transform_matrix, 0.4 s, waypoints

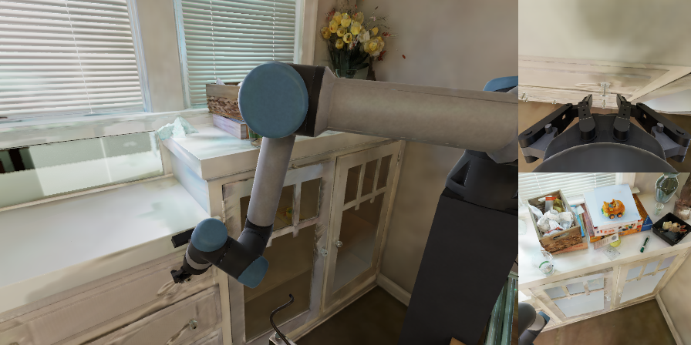R 590 378 40, 55 -8 -83, -14 -99 0, 50. Camera -3 688 637, 64 -67 -38, -72 -70 0
matrix: 0.822 -0.136 0.552 0.590 -0.112 -0.991 -0.077 0.378 0.558 0.001 -0.830 0.040; gripper: 0.050

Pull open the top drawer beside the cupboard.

matrix: 0.823 -0.136 0.552 0.598 -0.112 -0.991 -0.077 0.377 0.557 0.002 -0.830 0.028; gripper: 0.048
